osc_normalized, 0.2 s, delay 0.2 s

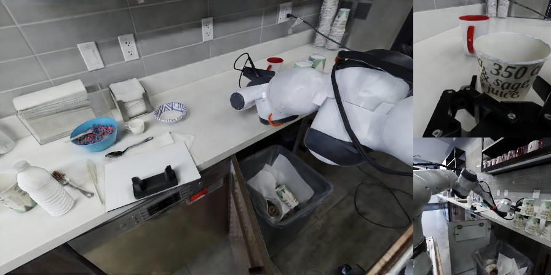R 807 -222 52, 37 -89 -25, -92 -38 1, 88. Camera 173 502 538, 66 -36 -66, -52 -85 -6

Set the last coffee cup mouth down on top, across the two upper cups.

[0.000, -0.002, 0.001, -0.007, 0.002, -0.006, -1.00]
